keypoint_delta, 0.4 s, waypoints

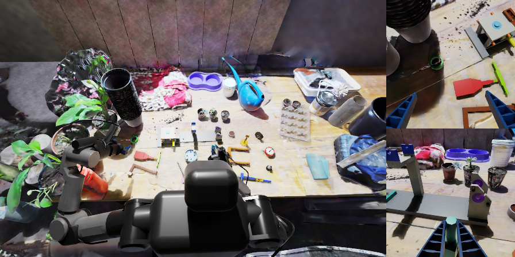R 133 1091 518, -24 26 94, 97 -1 25, 14. L -364 953 467, 25 76 60, 93 0 -38, 89. Camera 1154, 1 86 51, 100 -1 0

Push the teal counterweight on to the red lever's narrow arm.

R498453500513499504486500497 L500500500504500498496500502
